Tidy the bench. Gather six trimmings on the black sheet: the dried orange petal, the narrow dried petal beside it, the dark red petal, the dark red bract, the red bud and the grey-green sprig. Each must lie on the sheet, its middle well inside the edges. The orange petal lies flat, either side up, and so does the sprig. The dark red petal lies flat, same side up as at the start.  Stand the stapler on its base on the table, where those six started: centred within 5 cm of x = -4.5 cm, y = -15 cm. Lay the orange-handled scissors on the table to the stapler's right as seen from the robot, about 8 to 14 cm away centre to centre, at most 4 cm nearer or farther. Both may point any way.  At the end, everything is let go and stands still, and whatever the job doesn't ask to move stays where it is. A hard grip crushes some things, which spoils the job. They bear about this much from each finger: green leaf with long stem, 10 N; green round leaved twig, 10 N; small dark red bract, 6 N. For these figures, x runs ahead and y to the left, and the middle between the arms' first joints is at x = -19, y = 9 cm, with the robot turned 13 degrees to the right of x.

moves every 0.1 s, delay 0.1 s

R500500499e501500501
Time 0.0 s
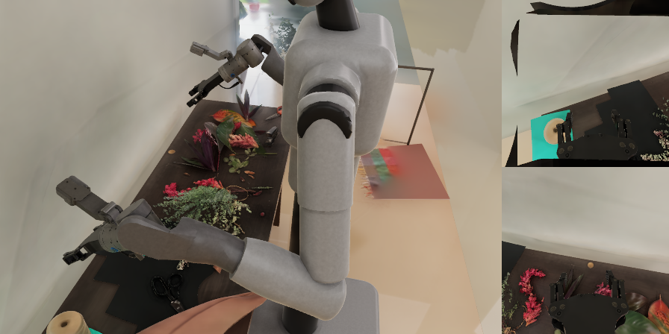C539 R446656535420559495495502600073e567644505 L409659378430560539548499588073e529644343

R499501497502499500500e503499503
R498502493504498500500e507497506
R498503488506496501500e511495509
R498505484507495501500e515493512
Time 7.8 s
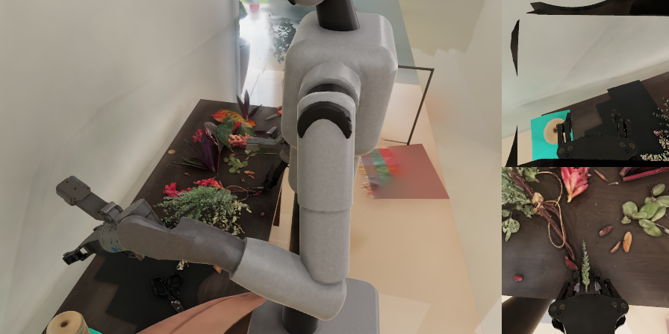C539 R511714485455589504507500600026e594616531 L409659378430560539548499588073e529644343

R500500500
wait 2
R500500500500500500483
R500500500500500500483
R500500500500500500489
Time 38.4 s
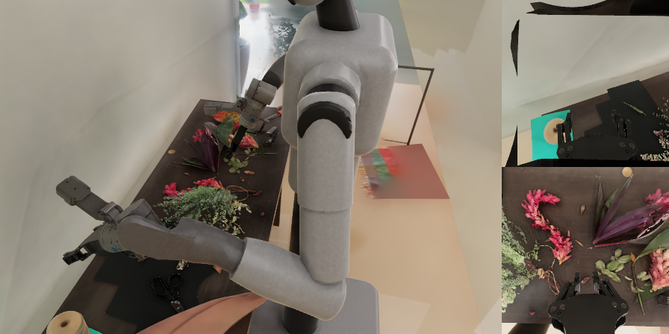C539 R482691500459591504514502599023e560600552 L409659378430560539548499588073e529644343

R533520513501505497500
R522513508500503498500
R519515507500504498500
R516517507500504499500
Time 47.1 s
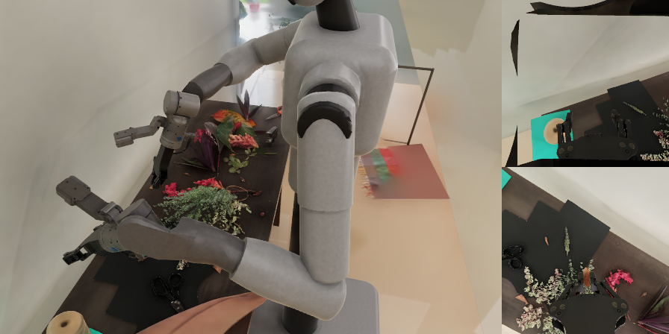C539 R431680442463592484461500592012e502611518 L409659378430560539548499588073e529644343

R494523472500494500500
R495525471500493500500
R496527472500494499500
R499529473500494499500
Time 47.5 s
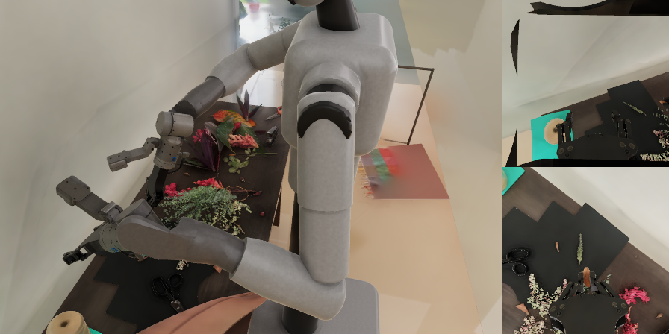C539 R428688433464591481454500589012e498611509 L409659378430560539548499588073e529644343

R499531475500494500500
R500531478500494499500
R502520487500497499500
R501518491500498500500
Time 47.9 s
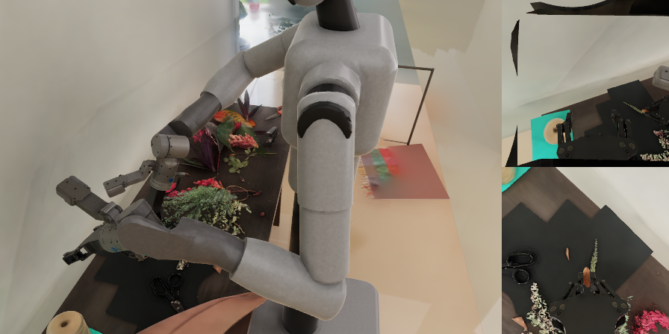C539 R427698423465591478447500585012e495613499 L409659378430560539548499588073e529644343

R501521491500497500500
R503522491
R502518493500498499500
R503512494
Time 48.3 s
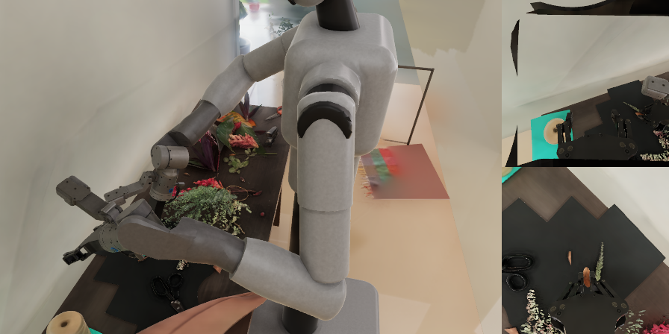C539 R427706420466591477444500583012e495614494 L409659378430560539548499588073e529644343

R502510497
R502510497
R503510497
R503509497
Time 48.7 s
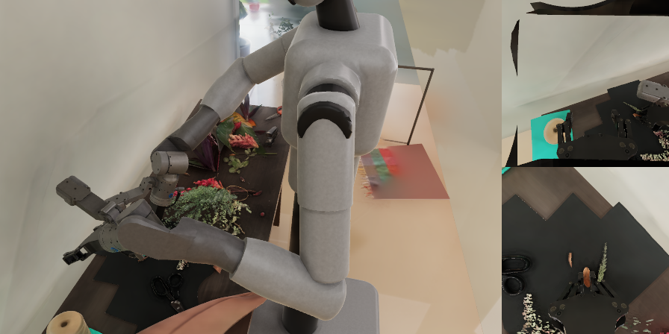C539 R426709420466591477444500583012e495615492 L409659378430560539548499588073e529644343

R503509497
R503509497e505508495
R503508497e505508495
R504506497
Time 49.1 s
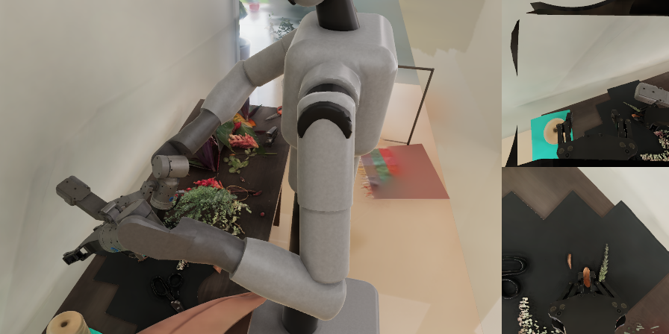C539 R426712420466591477444499583012e496617490 L409659378430560539548499588073e529644343

R503503497
R503501497
R502501497
R502501498
R502502498
R502501498
hold
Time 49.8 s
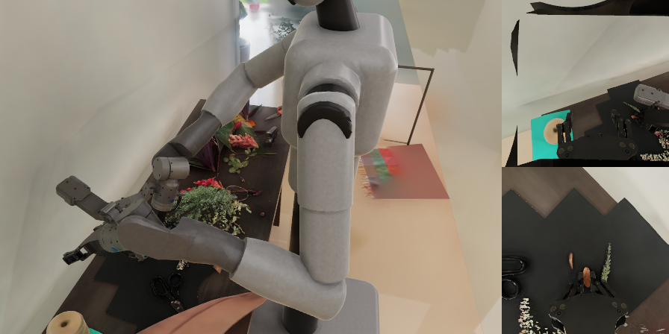C539 R427713419466591477444500583012e497618490 L409659378430560539548499588073e529644343

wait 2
R501501500
R501502500
R500501500500500500514
R500499500500500500511
R500498500500500500508
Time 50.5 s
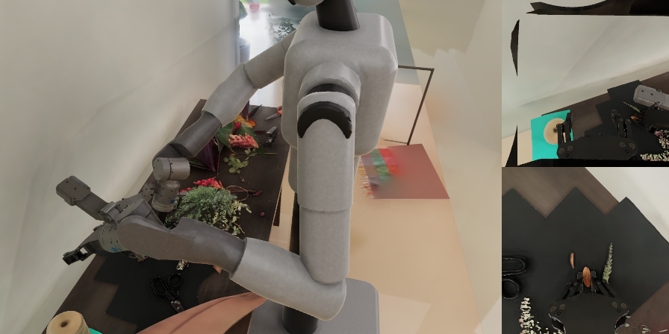C539 R427713419467591477444500583018e497618490 L409659378430560539548499588073e529644343

R499497501
R498488504
R498479506
R497467510
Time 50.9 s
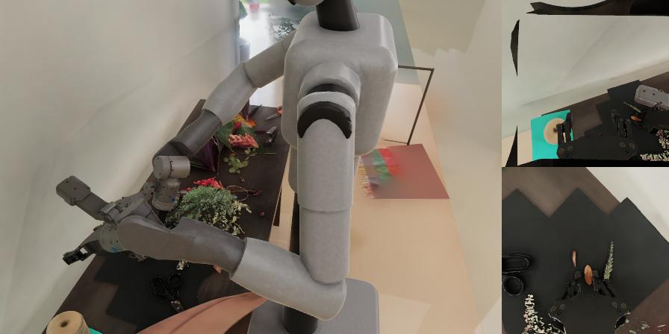C539 R428709419467592477443501582022e496617493 L409659378430560539548499588073e529644343

R499461515501500500500
R499455526502500499500
R502453533502500498500
R503455541503500498500
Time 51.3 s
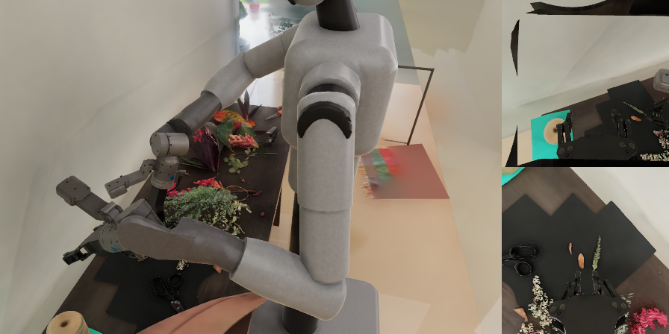C539 R430693428470593479443501582022e497612504 L409659378430560539548499588073e529644343

R506458544503500498500
R507468540502500498500
R507476535502500499500e503472531
R509480532502500499500e502469529
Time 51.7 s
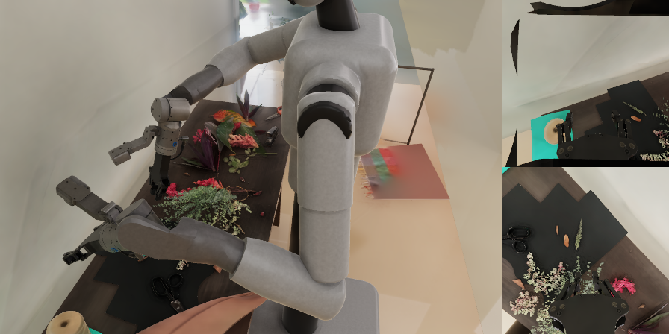C539 R434681441474595481443501582022e499606516 L409659378430560539548499588073e529644343

R503486525
R507492524502500500500
R516495528502499498500e509479522
R518494535503500498500e511474526
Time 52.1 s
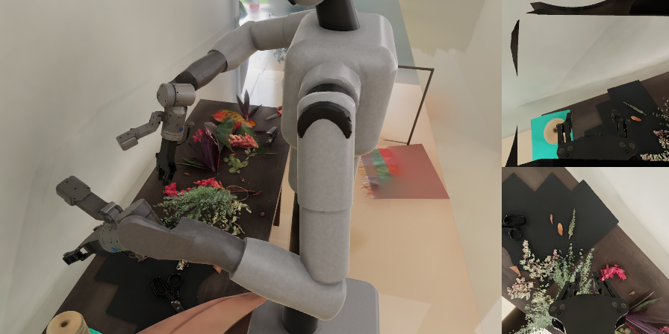C539 R439677452477596482442501582022e501598526 L409659378430560539548499588073e529644343

R509494525
R512499521502500499500
R520502524e513484518
R525503529502500498500e516481521
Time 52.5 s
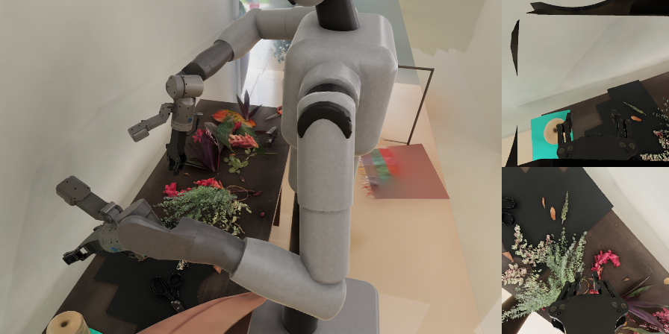C539 R445676460478596484442500582022e505592533 L409659378430560539548499588073e529644343

R515501521
R518503517502500498500
R525505519
R529507523502500498500e518488516
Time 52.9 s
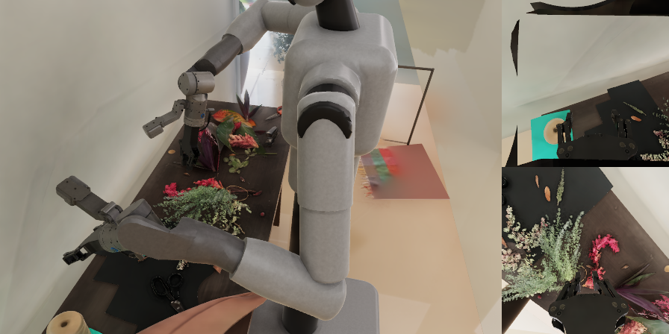C539 R453677468481597486442500581022e510588539 L409659378430560539548499588073e529644343

R520506515e509487509
R520505513502500498500
R526507514
R532510516502500498500
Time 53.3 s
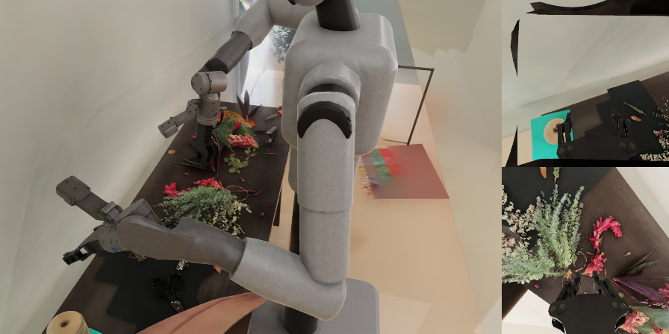C539 R463680474483598488441500581022e515585543 L409659378430560539548499588073e529644343

R523507510
R523508507501500498500
R528510509502500498500e511496507
R535513511502500497500e513497507
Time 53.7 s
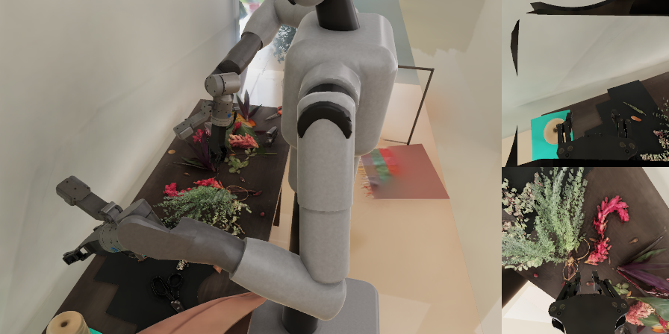C539 R474684478486599490441500581022e521585547 L409659378430560539548499588073e529644343

R522508508
R521509506501501499500
R528513505502500498500
R536516505502500497500
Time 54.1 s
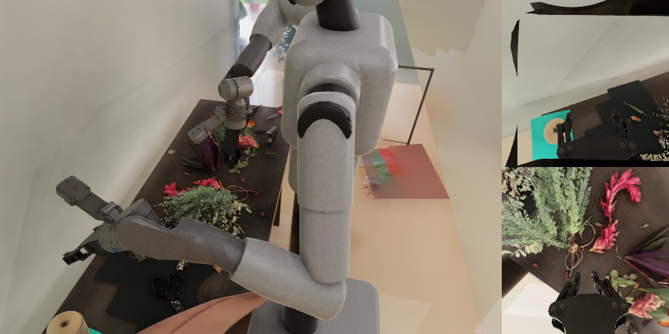C539 R486689481489599492441500581022e525585549 L409659378430560539548499588073e529644343

R524510504
R524512503501500498500
R527516503502500498500
R535520502502500496500
